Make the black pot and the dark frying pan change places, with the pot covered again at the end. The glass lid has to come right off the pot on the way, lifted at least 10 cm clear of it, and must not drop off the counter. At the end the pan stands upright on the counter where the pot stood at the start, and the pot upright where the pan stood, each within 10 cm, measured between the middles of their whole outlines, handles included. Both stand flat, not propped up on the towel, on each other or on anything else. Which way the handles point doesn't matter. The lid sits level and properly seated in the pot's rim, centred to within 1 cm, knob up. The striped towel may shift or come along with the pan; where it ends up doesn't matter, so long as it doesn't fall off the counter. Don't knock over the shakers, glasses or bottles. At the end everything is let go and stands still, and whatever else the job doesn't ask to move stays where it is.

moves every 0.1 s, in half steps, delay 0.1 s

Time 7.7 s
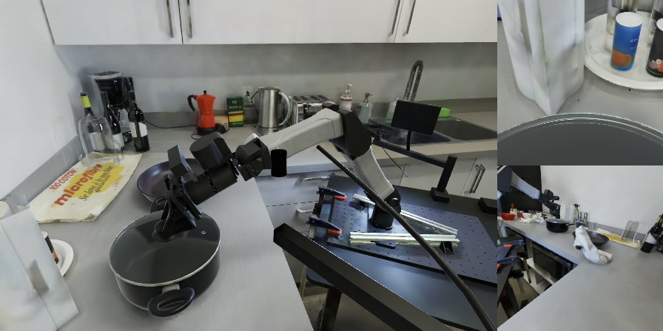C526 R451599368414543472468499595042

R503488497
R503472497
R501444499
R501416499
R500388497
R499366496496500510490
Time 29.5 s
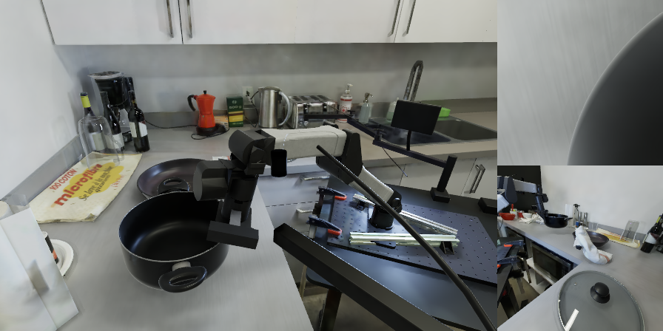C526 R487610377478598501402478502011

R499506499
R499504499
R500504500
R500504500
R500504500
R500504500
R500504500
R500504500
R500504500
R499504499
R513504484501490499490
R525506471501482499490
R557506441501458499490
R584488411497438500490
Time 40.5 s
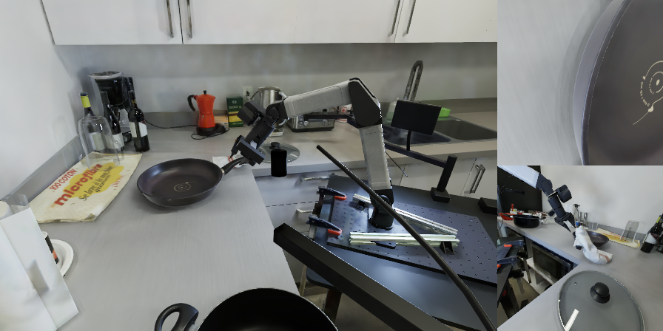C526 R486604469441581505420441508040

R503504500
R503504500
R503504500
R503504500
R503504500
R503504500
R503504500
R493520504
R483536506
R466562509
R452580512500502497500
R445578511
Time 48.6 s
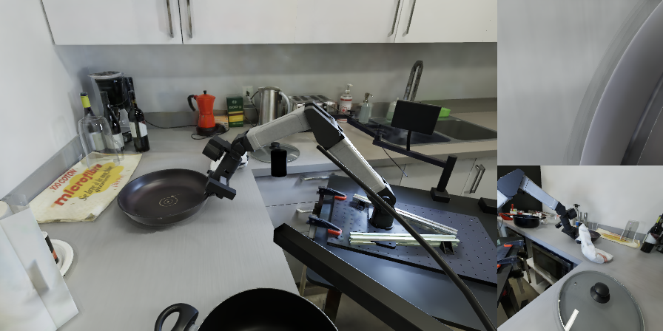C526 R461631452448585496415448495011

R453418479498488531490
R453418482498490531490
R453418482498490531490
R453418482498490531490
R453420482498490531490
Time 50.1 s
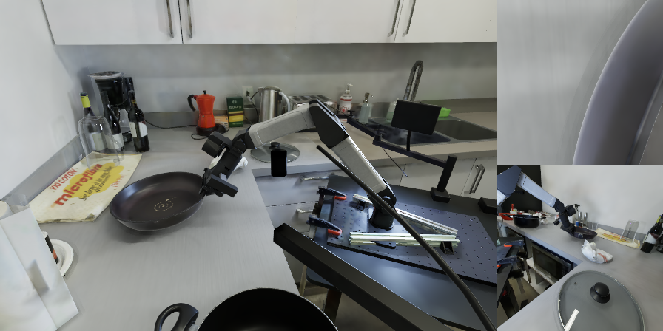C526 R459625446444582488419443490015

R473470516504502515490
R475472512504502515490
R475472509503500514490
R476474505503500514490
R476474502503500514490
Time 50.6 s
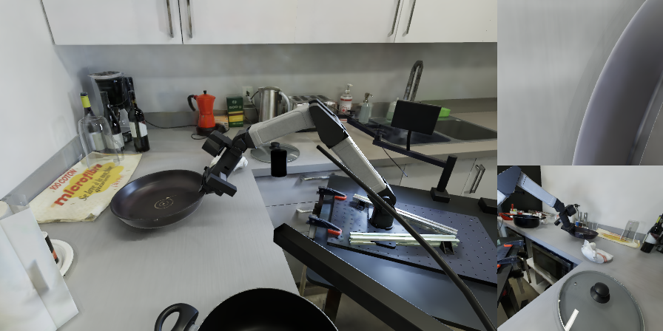C526 R458625447443582490419442491015

R475474500503500514490
R475474500503500514490
R476474502503500514490
R476474502503500514490
R476476502502500513490
R476476502502500513490
R477478503502500513490
R480484503502500510490
R483488503502500510490
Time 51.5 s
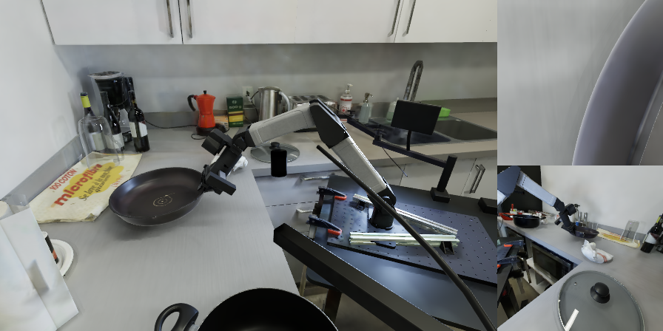C526 R458623448442581491420441491016

R483490503502500510490
R483490503502500510490
R483490503502500510490
R483490503502500510490
R483490503502500510490
R483490503502500510490
R483490503502500510490
R483490503502500510490
R483490503502500510490
R487490485502498510490
R490490468502498510490
R502490429502498510490
R510488392502496510490
R516488363500496508490
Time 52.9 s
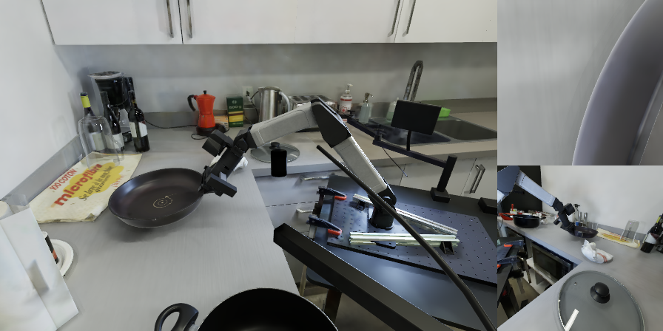C526 R460623441442581492420441490016

R513486351499494510490
R511486354499498513490
R512486370500502514490
R515490384502506513490
R517492394503510511490
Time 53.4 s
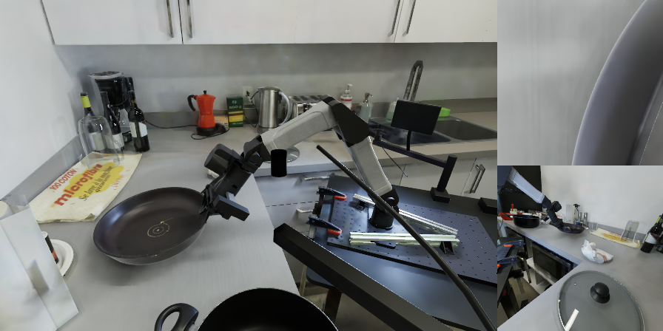C526 R465622410443581484421441483016

R517494397504512510490
R518496398504514510490
R519506409506514508490
R517514411507514507490
R506534448509514503490
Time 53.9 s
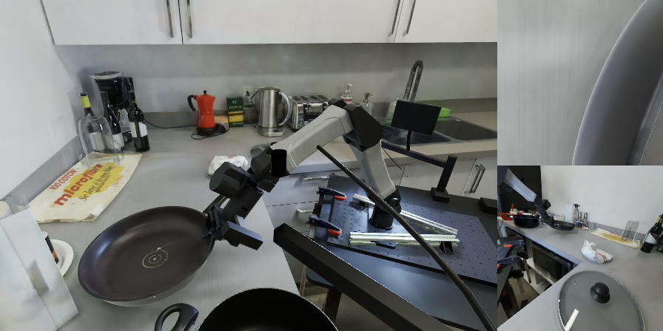C526 R472621383444580481422441481016

R494552486511516500490
R482566516511518497490
R472578540513520496490
R474574541514520497490
R478564537516516498490
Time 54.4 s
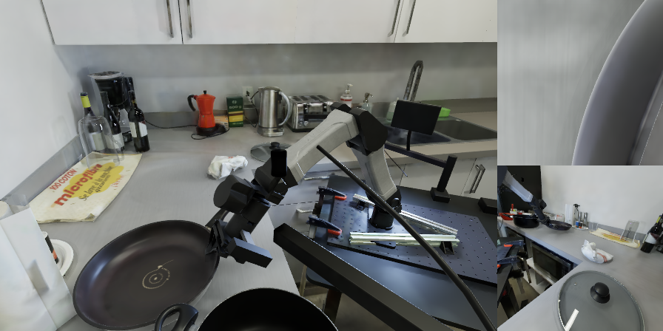C526 R475624374445581479421442481016

R481548529516514501490
R482546524514512500490
R482546524514512500490
R482546524514512500490
R488546524514512500490
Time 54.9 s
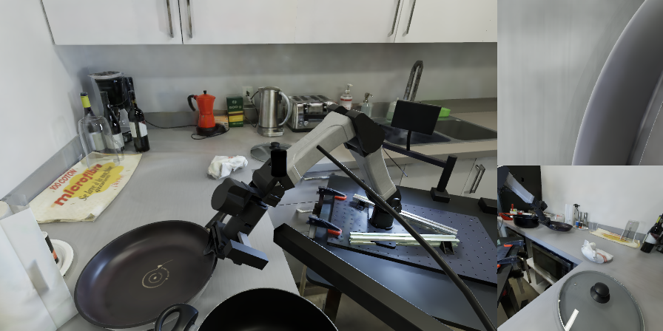C526 R473625375445581482421442482016

R495542523510510498490
R503534520510508496490
R510528515507504493490
R513522513504504493490
R514520511504502493490
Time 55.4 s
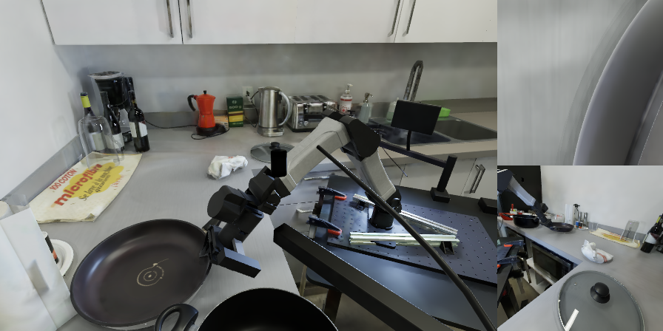C526 R471629377442580487422440483015

R513518510504502493490
R513516510504500493490
R513516510504500493490
R513514507503500494490
R513514507503500494490
R513514507503500494490
R513514507503500494490
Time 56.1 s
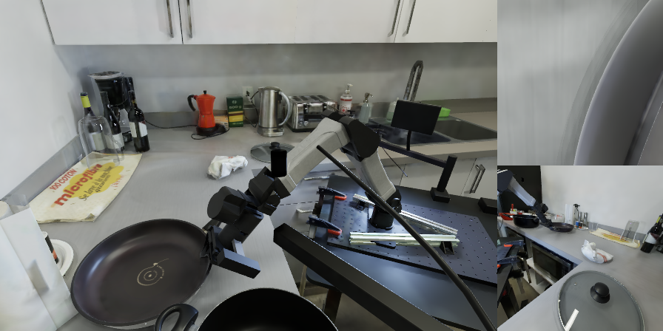C526 R471629377442580487421440483015

R511512505503500494490
R509508503
R506506503
R507506504
R507506501
R506506503
R506506503
R507506501
R506506503
R506506503
R506506503
R506506503
R506506503501498496527
R506506503501498496527
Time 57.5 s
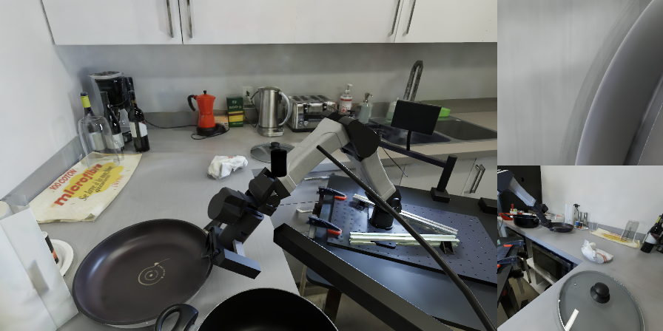C526 R471630378442581488421441484015

R506506503501500496526
R511510489494498494505
R514512480490496493500
R512512479490496493500
R512512481491496492500
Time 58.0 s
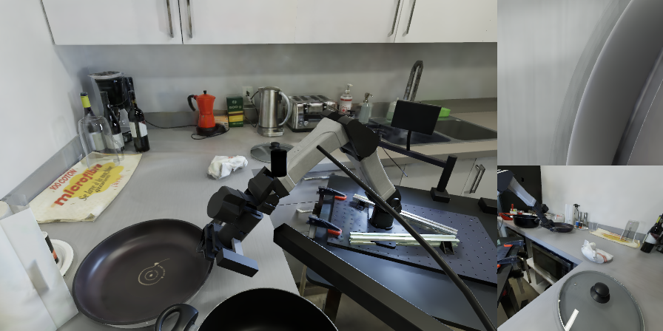C526 R470629381441580492422441482040

R511510486493498493500
R508508491496500496500
R513488496
R520470500
R543436505
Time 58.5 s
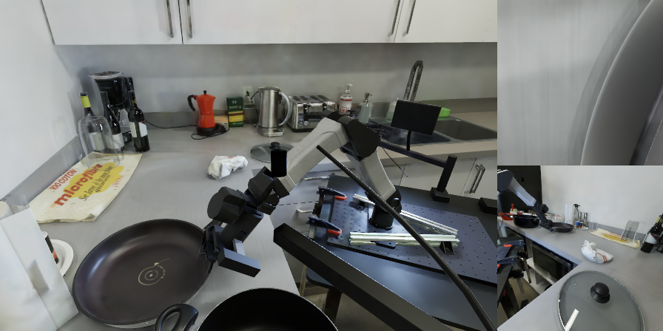C526 R472629380444582490420443483040

R560410510
R571388516
R570378517
R571376510504496493500
R574378502507494487500
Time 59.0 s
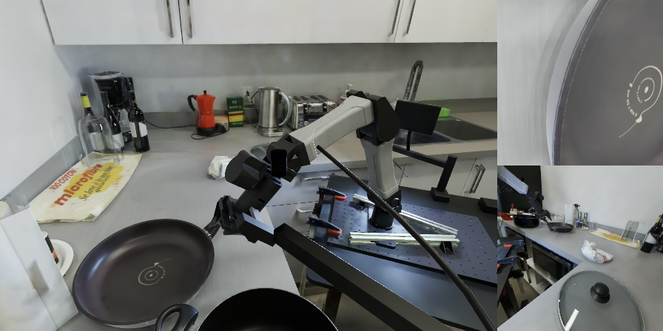C526 R481606380440579487422439484040

R594414458512480481500
R619452421517468474500
R640502393521456467505
R643532385525452463505
R636536389525452466506
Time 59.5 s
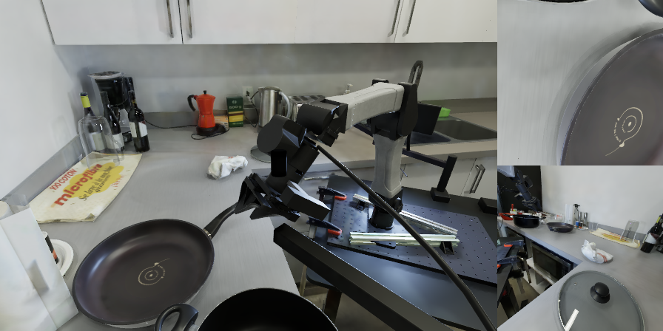C526 R500589365450584480422446468043

R627528389524452467500
R614530391522454471505
R605542395524456470500
R582550427525466474500
R560548452522474480500
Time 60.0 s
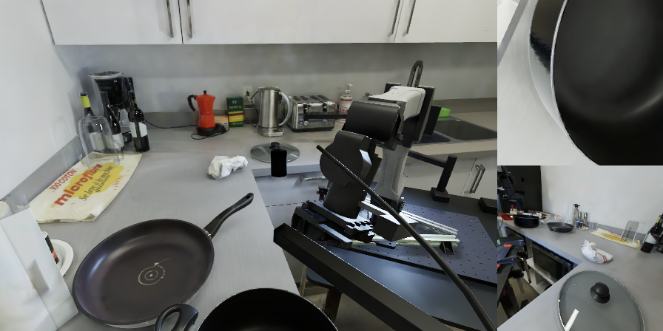C526 R526589338473593474431462438049

R531540483517486486500
R508532500514494491500
R496528501511496494500
R493528499508496497500
R491530497508496497500
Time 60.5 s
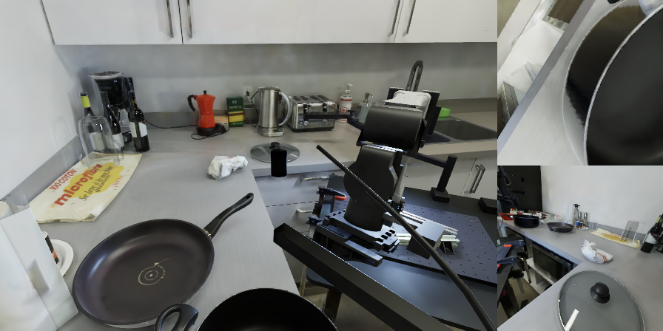C526 R531590336479595477432468433049

R491530497508498497500
R491528497508498497500
R493518499
R494502500
R496490501
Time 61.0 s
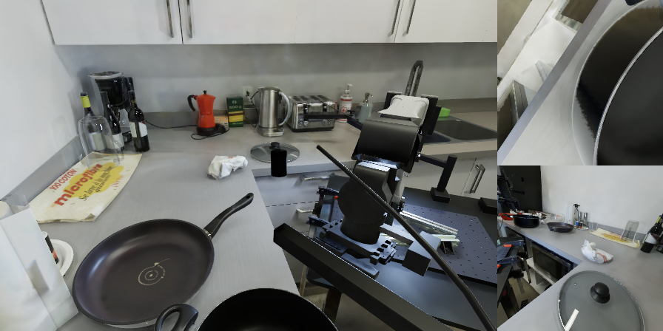C526 R531595336482596481433473431049

R497490500
R499494501
R500496503
R501496501
R501496501
R501496501
R501496501
R501496501
R493510499
R487524496
R474552492501500499500
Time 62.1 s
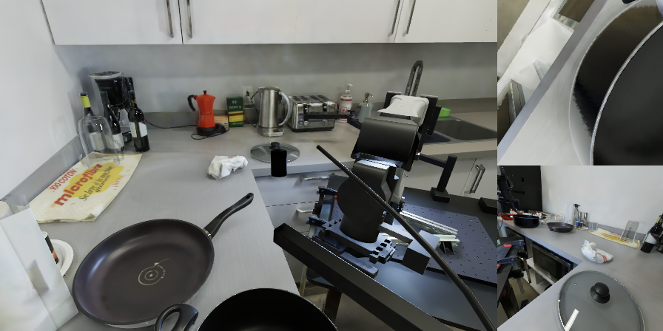C526 R530594336481596480433473431049

R466578486504500496500
R469596483507500493500
R474614481511498489500
R486620483514498486500
R491616483514498486500
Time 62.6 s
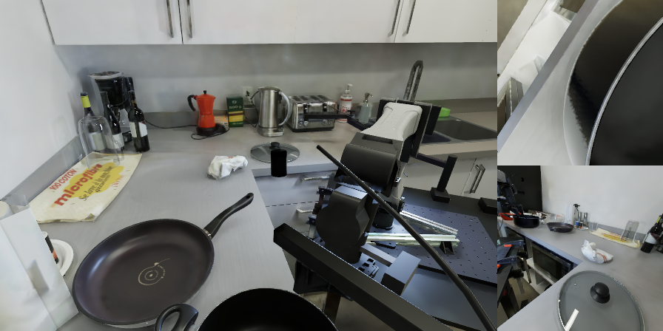C526 R525605335483597484432476431049

R496598487511498489500
R496586490508498489500
R498562493506498491500
R500546494504498493500
R501534496
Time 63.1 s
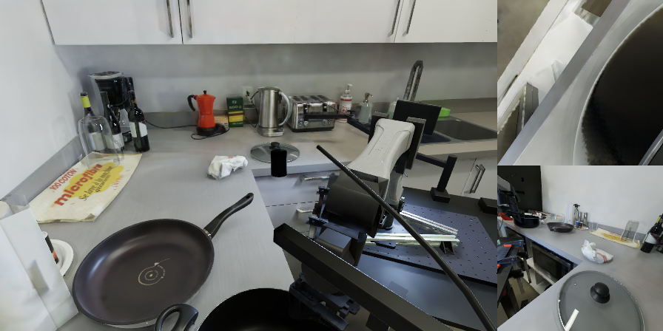C526 R524618334488599489431484430049

R501530496
R501530496
R501530496
R501526496
R500518497
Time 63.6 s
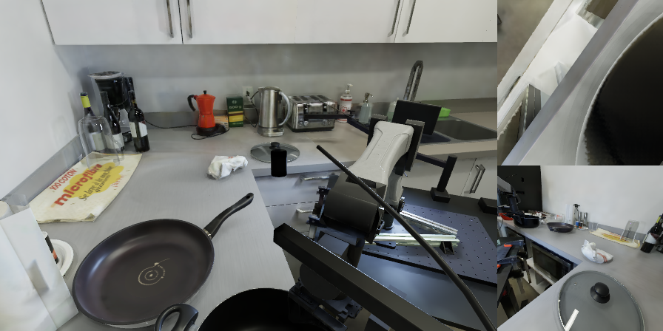C526 R524620333489599490431486429049

R501506499
hold
hold
hold
hold
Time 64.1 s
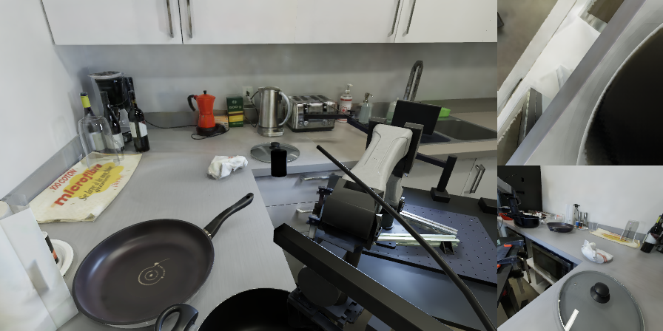C526 R524622333490599490431486429049

hold
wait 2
R500496500
R500496500
R500496500499500501460
R500496500499500501460
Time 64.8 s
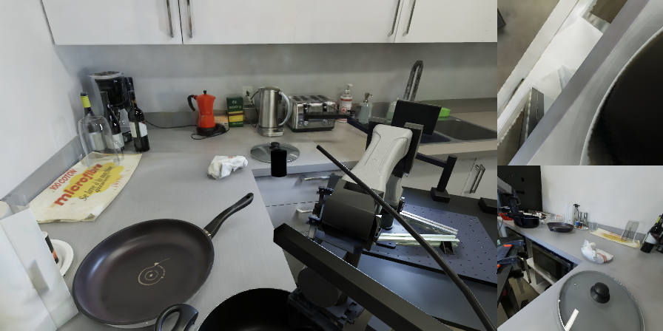C526 R524622333491599491431487429043

R500494500499500501464
R504494504501500499486
R497490494497502503493
R494488492496502504495
R494488492496502504495
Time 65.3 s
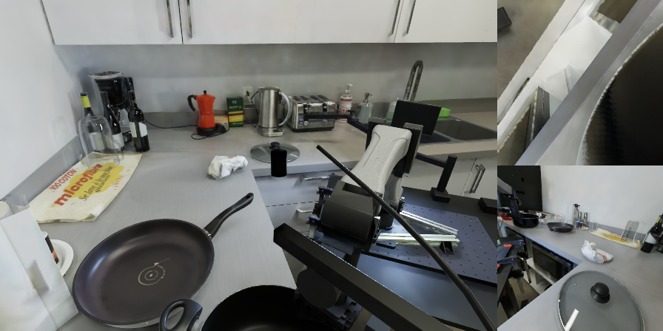C526 R525623334492599492431489428006

R493488493496502504495
R496474496493502507495
R500458497489502509495
R504430504483502514495
R506402508479502519495
R500372525479504519495
R491346533479506519494
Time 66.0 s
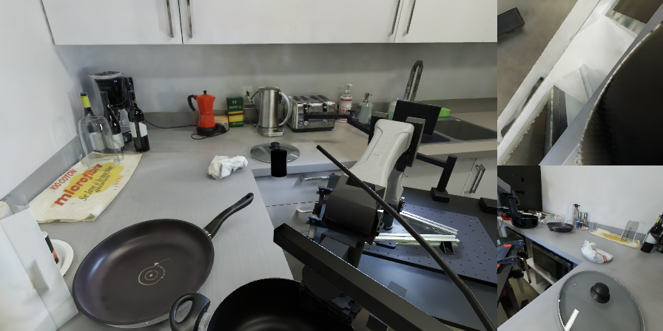C526 R529622339494600495430492429008

R485332541482506519492
R481330551485508516492
R477352544486506517492
R479376536487504516492
R485408516487500516492
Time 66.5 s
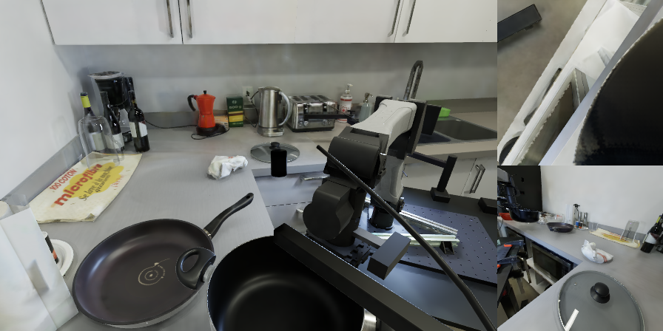C526 R531603350496600496426494433009

R484430499486496517492
R481440488485496519492
R476442482482496521492
R473442479481496523492
R471442475479496524492
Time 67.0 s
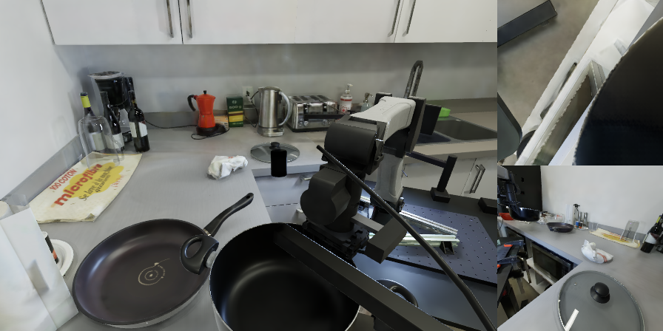C526 R532600354499600499425498434009

R473444476481496523492
R474452478482498521492
R477468483487498516492
R484490490494500509492
R491510497
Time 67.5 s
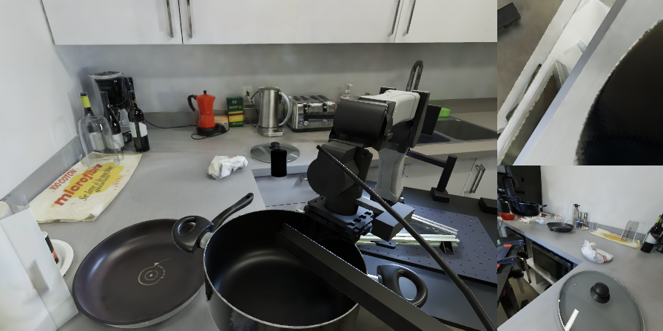C526 R529591351489599489427484433009

R497518500
R499518501
R500518500
R500518500
R500518500
R500518500
R500516500
R500516500
R501512501
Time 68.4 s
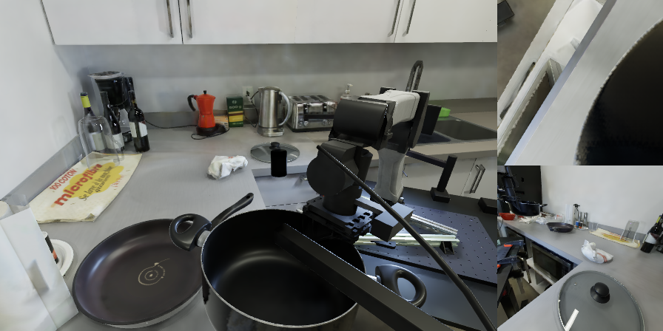C526 R528592351488599489427484433009

R501506501
hold
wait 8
R490496516499506501492
R482494530499510501492
R460490567497524503492
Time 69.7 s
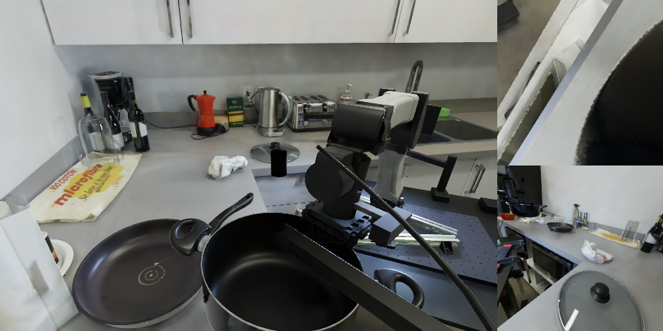C526 R528593351489599490427485433009

R441486604499536504492
R424478638496548507492
R417468654496554510492
R420460657495556514492
R426454654495556517492
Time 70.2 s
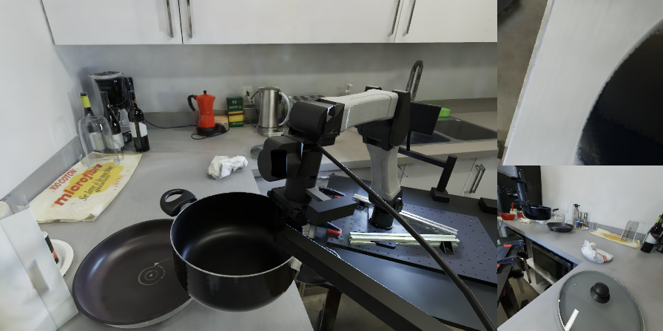C526 R514596373488599494412487455009

R431454648493554518492
R434454648495554520492
R434458648496554521492
R433466652499556521492
R436482655500556520492
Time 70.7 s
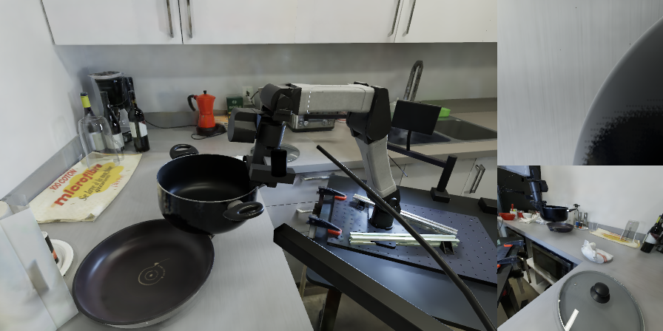C526 R500591408479598499402479495009

R439498658502558516492
R441506661503558514492
R443506662504558513492
R437520639504548513492
R434536620506540511492
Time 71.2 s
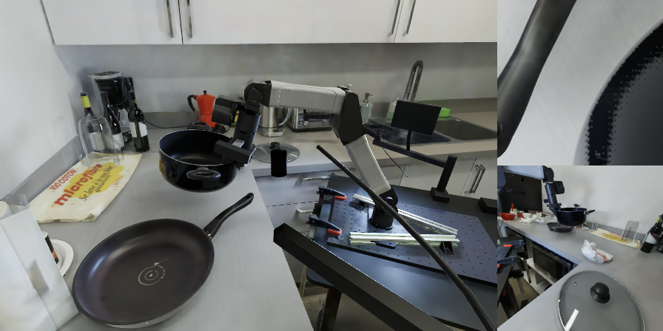C526 R489595437475596507408473529009

R433562577504524507492
R428582545503510503492
R434588522
R438582518500498503492
R454562525499498504492
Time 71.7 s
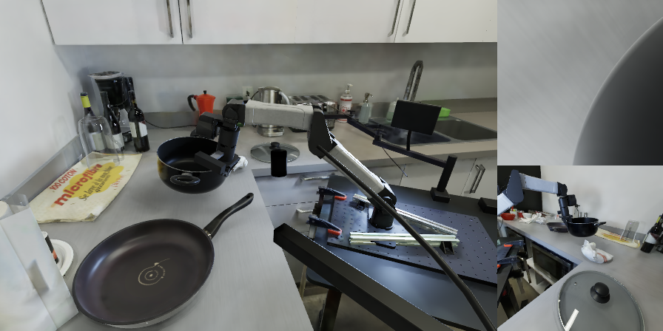C526 R479612452478597512413475543009

R462544530500498506492
R475524534499498507492
R485508538500498508492
R485494530502498510492
R488492521502498507492
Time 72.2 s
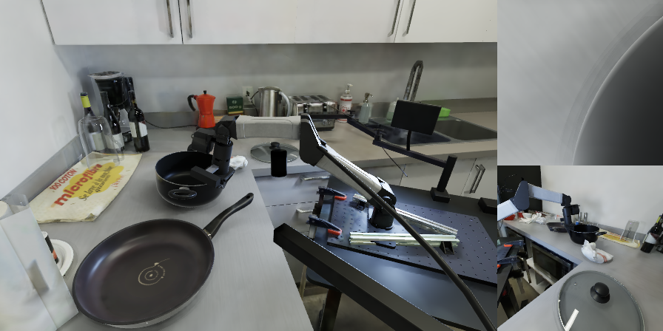C526 R475624456480597510412478543009

R493492507
R494492500
R494492500
R494492500
R494492500
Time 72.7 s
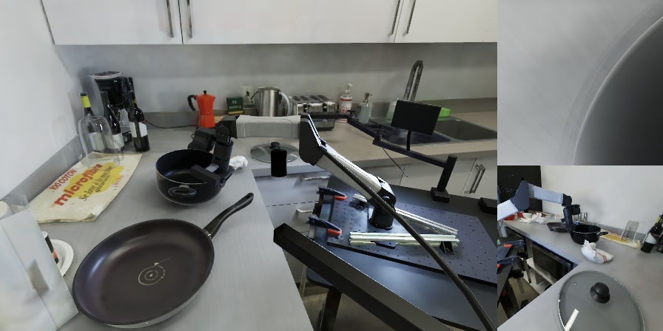C526 R475624458479597511413476542009

R496492499
R497492500
R497494500
R500494500
R500496500
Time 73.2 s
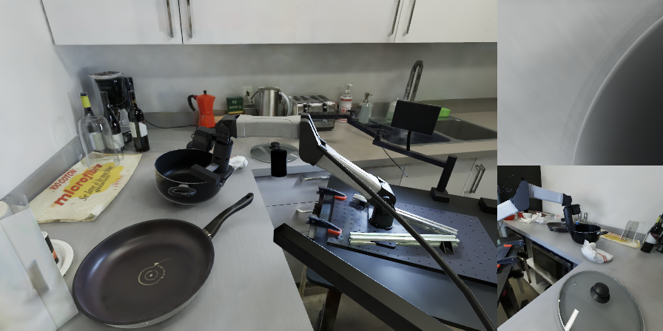C526 R474623458478597510412475541009

hold
hold
R503500500500500500540
R503500500500500500540
R504502499500500497537
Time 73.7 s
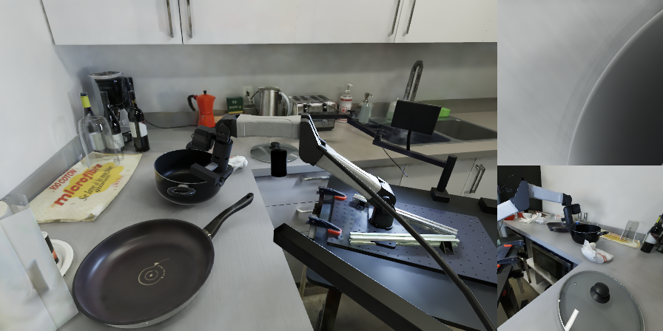C526 R472622458474596512413471541024

R530518493496500485515
R542538488493500476500
R548548488493500473500
R544546487494500475500
R538542490494500477500
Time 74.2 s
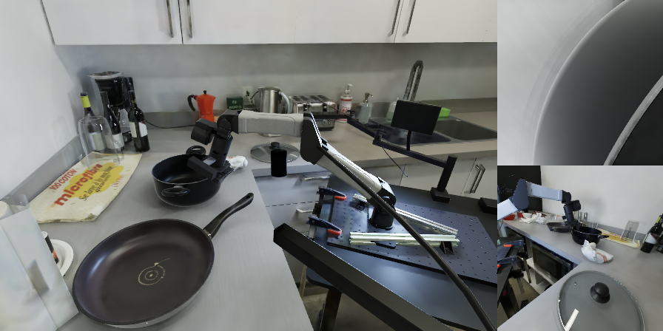C526 R470619459469594513415467541049

R525526491496500485500
R517502494497500494500
R510480493
R510436493502500507500
R508386491506500517500
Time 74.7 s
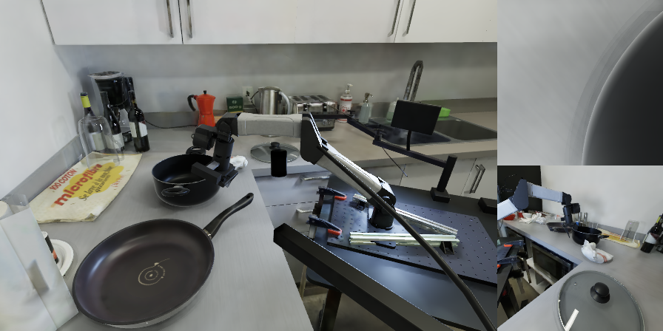C526 R475621458478597511412476541049

R515350493509502525500
R523320494512504534500
R560336527505526541500
R593374560495548545500
R614422595485570550500
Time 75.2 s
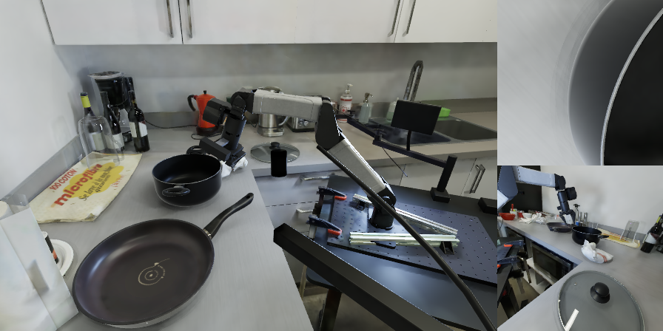C526 R484599457469594514417466544049

R609446626480582558500
R598460634478590571500
R588464627478592580500
R574468622483592587509
R563468625487594594509
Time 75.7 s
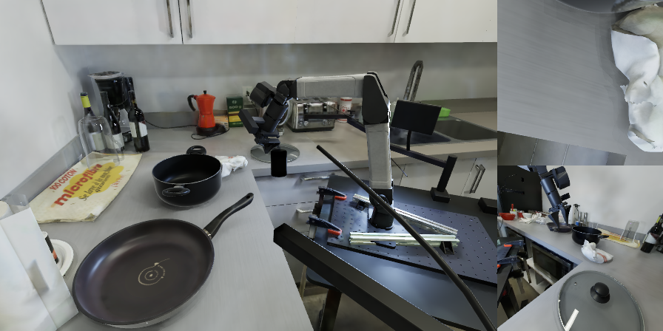C526 R515596481457587526465458584051

R554474628493594596511
R554478631494596598500
R554476634497596598509
R557470636500596598505
R556462632504592593508
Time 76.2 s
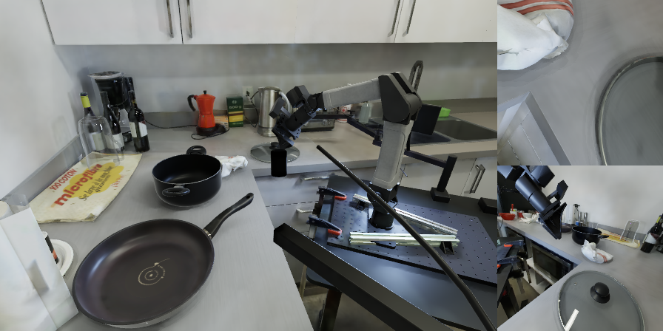C526 R536602504448567553543467584067

R556458627505588589500
R538454601507570573505
R527462582508554558500
R508476552506532537500
R499490530503518523500
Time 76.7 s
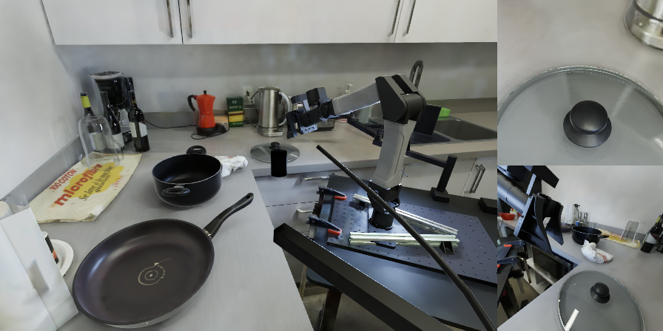C526 R548598523456547576585494552073

R496496516503508514500
R495498511503506508500
R496500510503504506500
R496500510504502504500
R499500507
